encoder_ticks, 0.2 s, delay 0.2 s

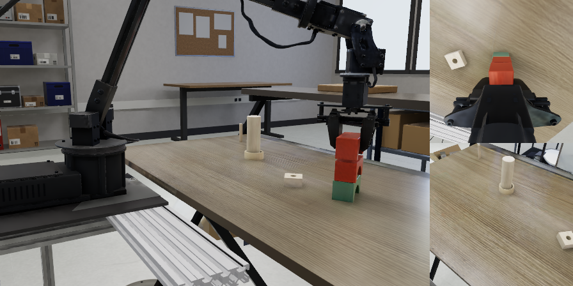R joints -35 23 -5 1 72 -67, 314 -221 82, -1 -1 -100, 50 -86 0, 29. Camera -142 -599 186, 50 84 -19, 86 -51 0
1645,2313,1986,2062,2865,1290,29

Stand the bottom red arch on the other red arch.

1645,2316,1991,2062,2857,1290,44
